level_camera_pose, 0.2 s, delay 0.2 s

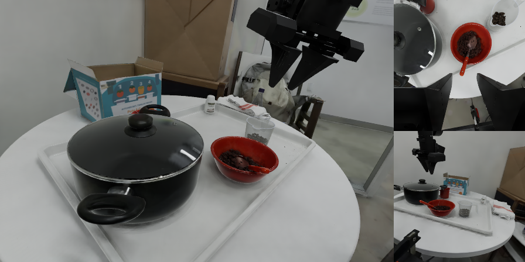R 156 70 357, -17 97 15, 93 11 34, 38. Camera 318, 5 45 89, 99 -11 0
R539518339483597515593511534038

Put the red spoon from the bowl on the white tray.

R537542339498598480600504508039
